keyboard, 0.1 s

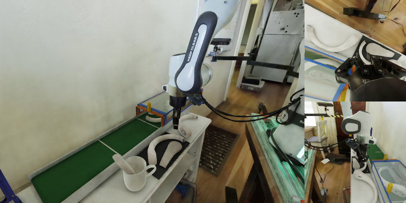R 123 421 635, 1 100 0, -23 1 -97, 38. Camera 514, 0 42 91, 100 0 0

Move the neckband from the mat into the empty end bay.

-
